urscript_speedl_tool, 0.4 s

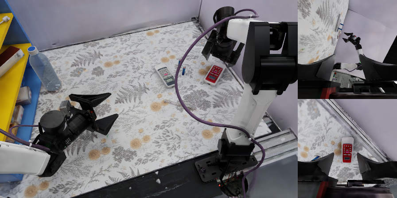R 288 627 635, 27 84 47, 86 1 -52, 84. L -129 569 372, 54 17 82, -18 -94 31, 83. Camera 702, 0 82 57, 100 0 0

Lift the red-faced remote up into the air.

speedl(in_tool([-0.002, 0.001, 0.000, -0.01, 0.01, -0.01]), a=5) # right
rq_move(0) # right
speedl(in_tool([0.000, 0.000, 0.000, 0.00, 0.00, 0.00]), a=5) # left
rq_move(0) # left
